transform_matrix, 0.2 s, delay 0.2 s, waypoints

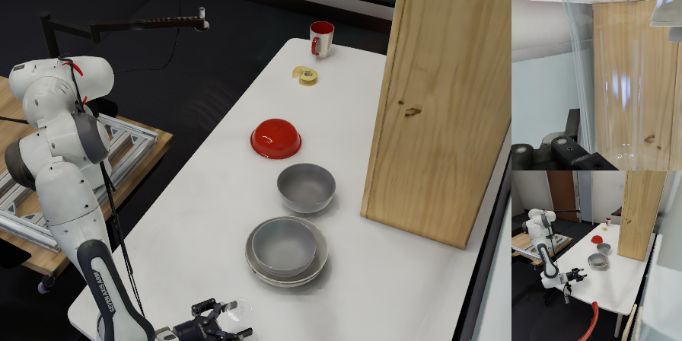R 633 -247 110, 60 80 -5, -80 60 0, 75. Camera 1025 -983 1406, -31 64 -70, 90 44 0
matrix: -0.032 -0.797 0.603 0.633 -0.036 0.604 0.796 -0.247 -0.999 0.004 -0.048 0.110; gripper: 0.075

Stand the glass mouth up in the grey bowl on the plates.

matrix: -0.032 -0.800 0.599 0.631 -0.040 0.600 0.799 -0.248 -0.999 0.001 -0.051 0.134; gripper: 0.035
